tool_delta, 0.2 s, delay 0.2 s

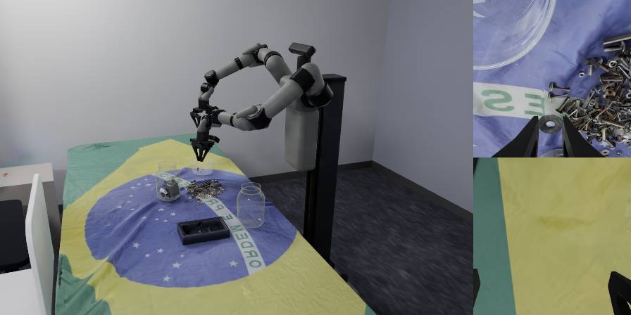R -172 632 2250, 0 100 1, -71 1 -71, 89. L -171 715 1940, -12 98 -13, 80 2 -59, 16. Camera 822, 0 34 94, 100 0 0

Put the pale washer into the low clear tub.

R500500500500500500500 L572452479501493506496
